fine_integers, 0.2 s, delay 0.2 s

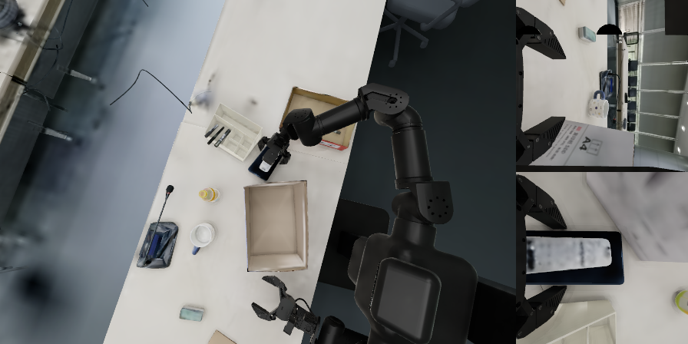R 440 -350 5, 9 25 -96, 94 -35 0, 107. L 370 233 83, 95 -14 -29, -14 -99 2, 108. Camera 455 -139 1056, 2 -12 -99, -97 -25 1
43965,-35039,496,-24372,-16941,-3317,10745,36992,23264,8313,24454,-1486,18039,10780

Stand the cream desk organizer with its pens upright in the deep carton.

43892,-36696,7049,-24811,-16358,-3392,10776,36992,23264,8313,24454,-1486,18039,10780
